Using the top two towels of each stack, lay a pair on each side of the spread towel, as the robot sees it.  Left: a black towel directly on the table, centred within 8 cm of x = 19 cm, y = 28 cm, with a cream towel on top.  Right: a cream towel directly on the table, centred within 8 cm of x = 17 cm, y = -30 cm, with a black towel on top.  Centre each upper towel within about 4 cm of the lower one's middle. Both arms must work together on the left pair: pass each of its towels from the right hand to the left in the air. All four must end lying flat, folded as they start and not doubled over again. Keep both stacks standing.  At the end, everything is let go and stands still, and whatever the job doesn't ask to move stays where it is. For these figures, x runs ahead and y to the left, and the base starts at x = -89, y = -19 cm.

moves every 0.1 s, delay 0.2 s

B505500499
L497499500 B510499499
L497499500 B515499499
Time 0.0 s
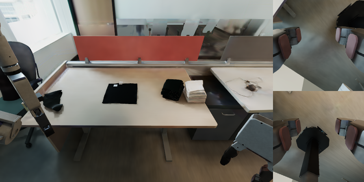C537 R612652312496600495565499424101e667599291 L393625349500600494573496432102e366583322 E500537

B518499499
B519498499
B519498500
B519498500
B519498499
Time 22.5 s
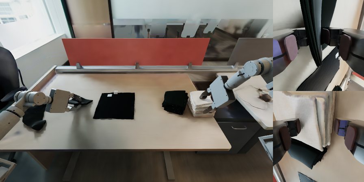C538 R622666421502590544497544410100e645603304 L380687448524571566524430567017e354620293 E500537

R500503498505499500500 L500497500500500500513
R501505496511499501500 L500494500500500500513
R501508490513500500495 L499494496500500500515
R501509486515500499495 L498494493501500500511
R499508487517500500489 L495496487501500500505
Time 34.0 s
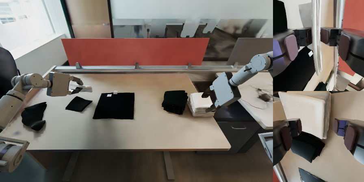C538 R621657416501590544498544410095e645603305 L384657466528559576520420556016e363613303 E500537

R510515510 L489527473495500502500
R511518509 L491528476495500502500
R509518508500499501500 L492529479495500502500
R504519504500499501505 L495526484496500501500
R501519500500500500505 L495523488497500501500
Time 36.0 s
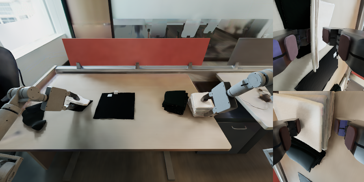C538 R624671420501585552497552415100e650613294 L377681447525571566524430567032e359622293 E500537

R498506489514500499487e524517451 L492499479
R497505492516500499488e526512447 L489499472
R500506491516500498486 L488498467
R499503491506499499489 L488487470500500500510
R499500491498499500484 L490476475500500500510
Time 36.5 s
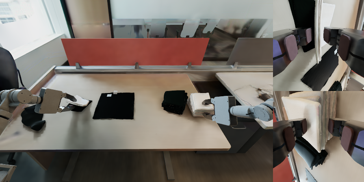C538 R623672417502567575497575433069e660624270 L373678437525571566525430567039e354625286 E500537

R501492497497500501495e509485512 L488464476501500500513
R500493498496500500487e509483515 L486458473501500500510
R502492498502500499496 L482466468500500500510e490500488
R500491497508500500489 L479475464500500500507e492503484
R500495493506500500494 L482484471500499500506
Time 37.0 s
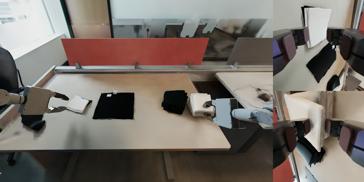C538 R623670414501566575498575434037e664622267 L367663422525571566524429567058e347626277 E500537

R500495495504500500489e510494489 L485489478
R500492498500500500492e509487505 L493495489
R501493498495500499495 L497498497
R500489502497500500500
R500488502 Le508504504
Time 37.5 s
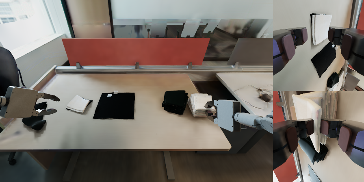C538 R623666412502562578497578438017e668620262 L360656411524571566524430567066e344627272 E500537

R500484500e506488508 Le509505504
R500479500e507486510
R502465500
R500455500
R500447501
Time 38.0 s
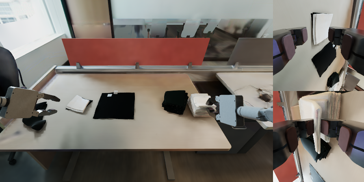C538 R623658411502564577497577436017e669615268 L360656410525571566523430567066e345628272 E500537

R499446500 Le509504504
R495450502 Le509505505
R491454504
R479464509501496500500
R469473512501492500500
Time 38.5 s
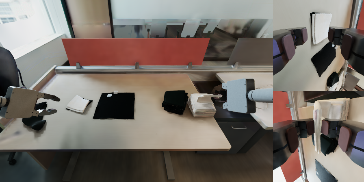C538 R623633411502564577497577436017e669607278 L361656410525571566523430567066e347628273 E500537

R456487516501489500500
R446495521501487500500e474509523 Le509504504
R441501522501487501500e469513524 Le510504505
R438502522501487502500
R439505522500486501500
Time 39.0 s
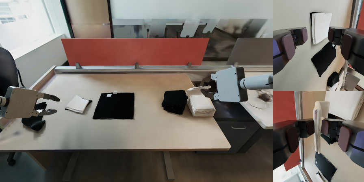C538 R602624419489563577509578438017e661605290 L360656410525571566524430567066e349629274 E500537

R439505523500487500500
R441507524501487500500e467506520
R442509524501486501500e465508518
R443514526501495502500 Le510504505
R445518527501503501500 Le511504506
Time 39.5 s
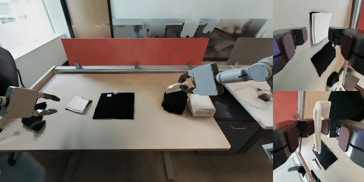C538 R570627431469562573524579443017e645607301 L361656410525571566524429567066e350629275 E500537

R443521527501503500500
R446523529502503500500
R447526529502504501500e451502513
R447528529501504501500
R451525526501504500500 Le509503505
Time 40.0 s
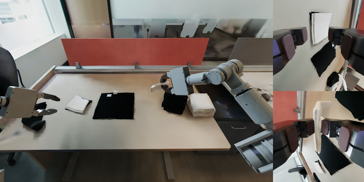C538 R546636445471559575521581445017e626609309 L361656410525571566524429567066e352630276 E500537

R456521523501503500500 Le510503505
R467515516501502500500e474483510
R477511511e485482509
R491504507
R498501502
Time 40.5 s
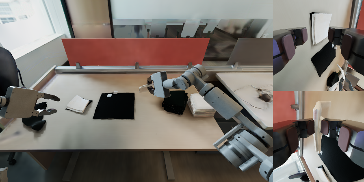C538 R522649459475557578516582445017e604605315 L360656410525571566523429567066e354631277 E500537

hold
hold
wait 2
R501509496
R502517492499501500500
R502527486
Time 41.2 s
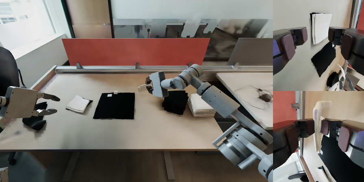C538 R521649460476557578516582445017e603603315 L360656410525571566524429567066e354631277 E500537

R502533482499500500500e513510494
R504534474496500499500e517507495
R507529470495500497500
R503526470496500498500
R502529471495500499500
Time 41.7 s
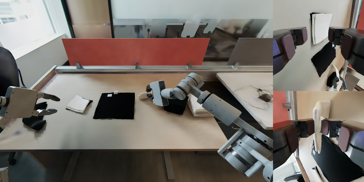C538 R522663451477560576516580442017e608608312 L361656410525571566524429567066e354631277 E500537

R503531475495500498500e510502497
R502530478495500498500e508499499
R504526484496499498500
R502522488497499499500
R501521489497500499500
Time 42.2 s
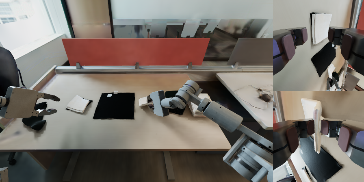C538 R523678437479568571518574435017e611611310 L361656410525571566524429567066e354631277 E500537

R501520490
R500508495499500500512e504496502
R500498498499500500513e505491505
R503493497500500499514
R502493493500500500509
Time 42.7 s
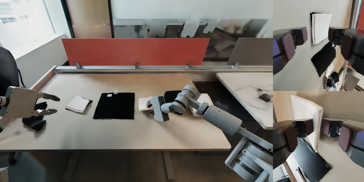C538 R524687432479571567519570432024e612613309 L361656410525571566524429567066e354631277 E500537

R504496485500500500505
R507497479
R509495474
R509492471
R508476475500499500513e521493500
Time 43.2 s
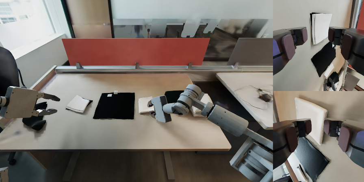C538 R526682426480570568519571432041e617612308 L360656410525571566524429567066e354631278 E500537

R508461481500499500512e518485505
R518456499501500500507
R525458512
R536464525
R542468533
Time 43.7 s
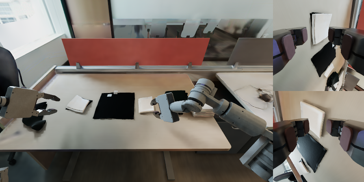C538 R532668417479571567520571432056e626609308 L360656410525571566524429567066e354631278 E500537

R545480528496506500510e501494504
R545490520493512500509e486496508
R537504507488517500519
R538512500485521499516
R533513498486520499519
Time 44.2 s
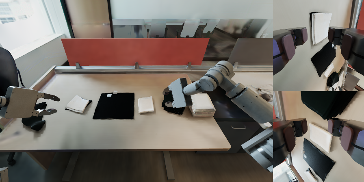C538 R556658429488576564512565425069e628603311 L361656410525571566524429567066e354631278 E500537

R530513498487519499513e463485514
R523510499490514499511e462497508
R511508497493509501506
R503504498496504501500
R498501499
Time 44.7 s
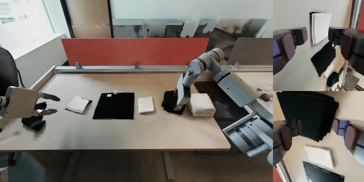C538 R573665429508589546485546413098e612595319 L360656410525571566523429567066e354631277 E500537

R496500499
hold
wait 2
R502505505500497500500
R503510509501493500500
R503513511501491500500
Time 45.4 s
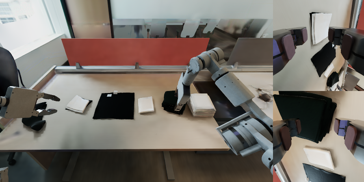C538 R573665429508590543484544412099e608596319 L360656410525571566524429567066e354631277 E500537

R506516512500490500500e519497499
R505516508500493501500e517495500
R509516503
R503514501
R500515500
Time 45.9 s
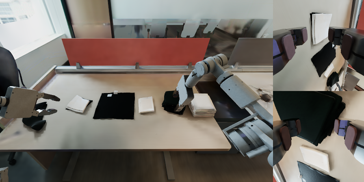C538 R574672434501589545496545411099e614597318 L361656410525571566524429567066e355631278 E500537

R499514500
R500513499
R500507499e503498500
R500503499e503495501
R502500500
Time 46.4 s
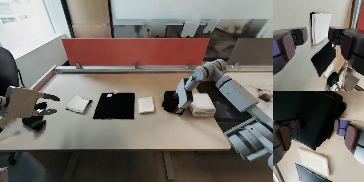C538 R574678434500589545497545411100e614599317 L361656410525571566524429567066e354631277 E500537

hold
hold
hold
hold
R500503499504499499500
R500505498508499499500
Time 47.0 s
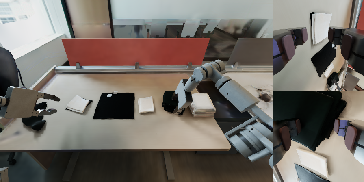C538 R573679434500589545497545411100e616599316 L360656410525571566524429567066e354631277 E500537

R499507492507499499491
R498506489504500499491
R497504491505500500488
R497503493508500500483e521513486
R497505494512500499488e528517479
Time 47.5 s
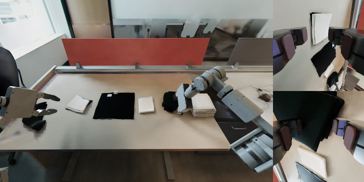C538 R573680432501585553498553415090e621607311 L360656410525571566524429567066e354631277 E500537

R499506496516499499483
R499504493513499499493
R501502491508499499487e521502488
R500495494508500500495e521494494
R503495494509500499488
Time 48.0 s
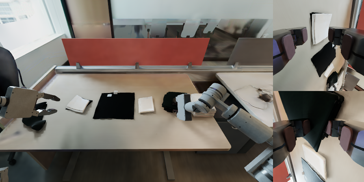C538 R572680430501571571498571430040e632618300 L360656410525571566524429567066e354631278 E500537

R501493496507499499495
R501493496505499499488
R501491499500500499492
R502492500495500499500
R500489502496500500500
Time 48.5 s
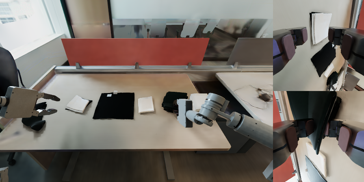C538 R572678426501562579499579438019e641612299 L361656410525571566524429567066e354631278 E500537

R500489502
R500483500e500500500
R500477499e500499501
R498464499
R499453499
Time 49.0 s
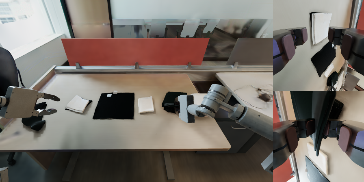C538 R574673427503565576499576435017e641608303 L360656410525571566524429567066e354631278 E500537

R497448501
R495450501
R485457503e483491513
R476465504e474495515
R457478506
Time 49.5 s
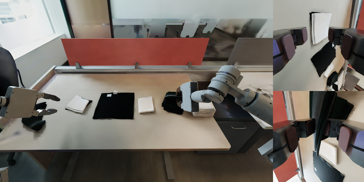C538 R572651426502565576499576435017e641599308 L361656410525571566524429567066e354631278 E500537

R446485510
R439492514
R439498518
R445503526502495501500e458497507
R452507533503491501500
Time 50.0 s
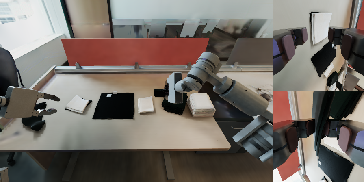C538 R548640431502565576499576435017e619594317 L360656410525571566524429567066e354631277 E500537

R464512543503489500500
R470515550503487500500
R477516549503487501500
R481515546503488501500
R487511535502492500500
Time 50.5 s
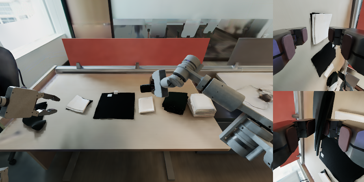C538 R526644453486560579510580441017e606593319 L360656410525571566524429567066e355631277 E500537

R491508524501495500500
R493504511501497501500
R498502502
hold
hold
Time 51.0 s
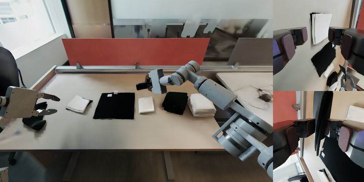C538 R520648467476558578517582445017e600593319 L360656410525571566523429567066e355631277 E500537

hold
hold
R500510496
R501521492
R501530484498500500500
